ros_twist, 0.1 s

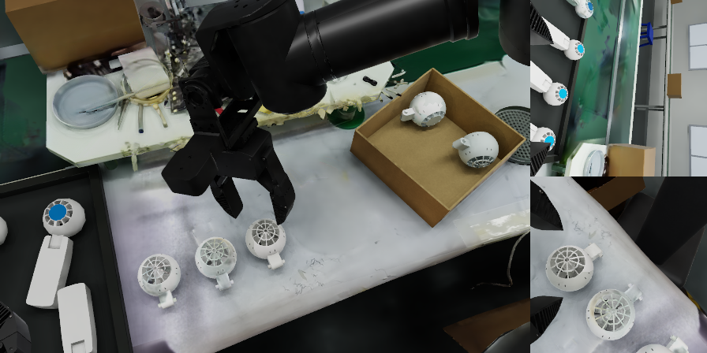R 400 -137 81, -43 6 -90, 81 46 -36, 69. L 474 230 230, 95 -14 -27, -15 -99 -2, 94. Camera 173 49 730, 37 -32 -88, -65 -76 0

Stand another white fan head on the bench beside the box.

right_twist: {linear: {x: 0.000, y: -0.009, z: 0.001}, angular: {x: -0.08, y: -0.04, z: 0.08}}
right_gripper: {position: 0.069}
left_twist: {linear: {x: 0.000, y: 0.000, z: 0.000}, angular: {x: 0.00, y: 0.00, z: 0.00}}
left_gripper: {position: 0.094}
